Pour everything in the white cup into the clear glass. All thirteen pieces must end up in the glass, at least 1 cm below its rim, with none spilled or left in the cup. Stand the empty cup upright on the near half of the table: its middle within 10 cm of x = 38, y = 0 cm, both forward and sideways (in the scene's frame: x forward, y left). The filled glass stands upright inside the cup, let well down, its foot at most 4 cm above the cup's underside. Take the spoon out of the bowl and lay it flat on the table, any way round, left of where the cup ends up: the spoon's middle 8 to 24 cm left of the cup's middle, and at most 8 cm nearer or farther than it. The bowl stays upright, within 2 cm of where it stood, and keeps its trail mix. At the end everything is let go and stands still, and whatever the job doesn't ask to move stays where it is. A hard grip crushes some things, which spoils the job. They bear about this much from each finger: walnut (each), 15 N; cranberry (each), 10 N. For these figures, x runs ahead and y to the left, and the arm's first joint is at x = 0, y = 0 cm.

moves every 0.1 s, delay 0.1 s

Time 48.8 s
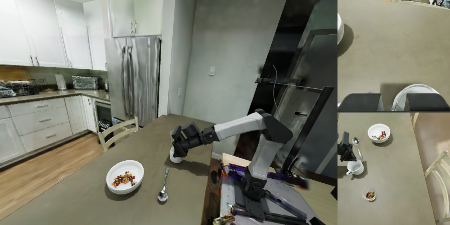C521 R520618389432565534536490593005

R507507498498501497496
R505506497498500497496
R504506497498500498496
R504505497
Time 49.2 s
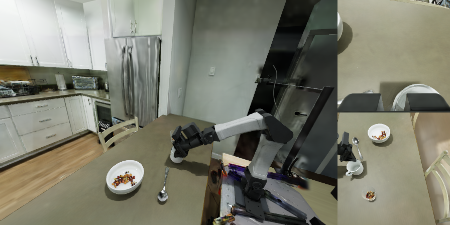C521 R521618389432565534536489593005

R503506497
R503505498
R502505498
R502505498
R502505498
R502505498
R502505498
R502505498
R502504499
R502504499
R502504499
R502504499
R502504499
R502504499
R502504499
R502504499
R502504499
R502504499
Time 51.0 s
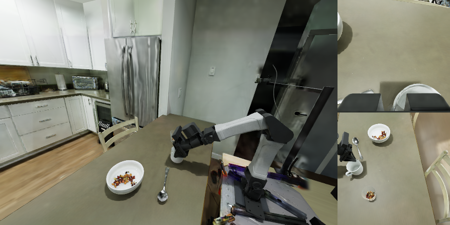C521 R521619389433566534536489593005

R502504499
R501502500499500498531
R500500500499500498531
R499499501500500499526
R500500500500500500500
R500500500500500500500
